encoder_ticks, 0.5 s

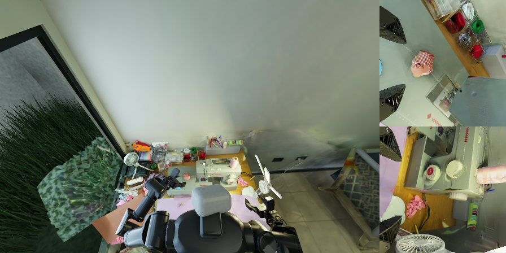R joints 58 -9 -49 -160 -29 45 32, 269 -341 239, 78 21 -59, 27 -96 2, 92. L joints -1 43 -7 -134 40 72 -9, 417 174 142, 50 -44 -75, -65 -76 1, 72. Camera -86 61 1338, 68 4 -73, 4 -100 -2
2713,1941,1491,230,1717,2556,2413,92,2040,2542,1968,525,2505,2868,1941,72

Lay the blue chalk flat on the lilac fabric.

2713,1941,1491,230,1717,2556,2413,92,2040,2528,1985,503,2510,2896,1955,68
